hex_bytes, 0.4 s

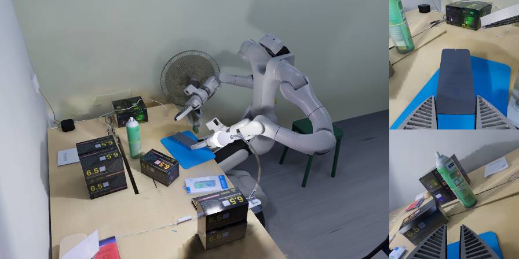R -97 927 1466, -63 29 -72, -52 53 67, 20. L 9 983 1300, -67 60 45, 56 1 83, 60. Camera 1062, 0 56 83, 100 0 0

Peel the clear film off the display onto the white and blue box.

70A7FB870A00847CCFD107EE80780481180F7E69E0
